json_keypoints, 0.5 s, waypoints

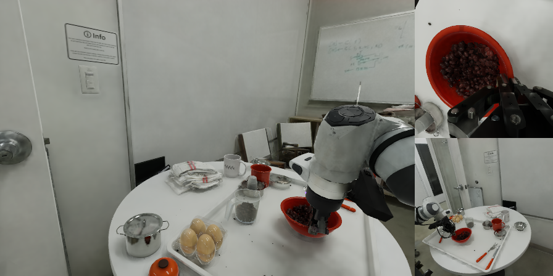R 497 74 66, 12 -33 -94, -33 88 -35, 4. Camera 422 612 424, 62 -74 -24, -76 -64 3
{"arm": {"points": [482.3, 113.2, 178.9, 500.7, 63.4, 70.6, 492.8, 84.1, 62.3]}}

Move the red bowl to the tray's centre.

{"arm": {"points": [472.1, 114.1, 171.2, 489.5, 65.5, 62.4, 483.0, 83.1, 55.4]}}
